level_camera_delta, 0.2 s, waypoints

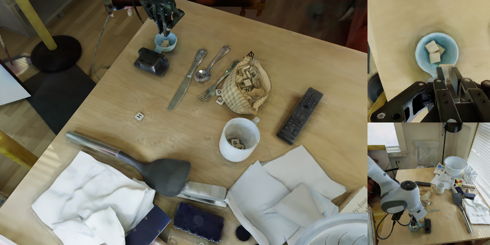R -59 510 581, 0 100 2, 83 1 -56, 17. Camera 596, 0 88 47, 100 0 0

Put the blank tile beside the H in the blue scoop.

R505506519498502500484
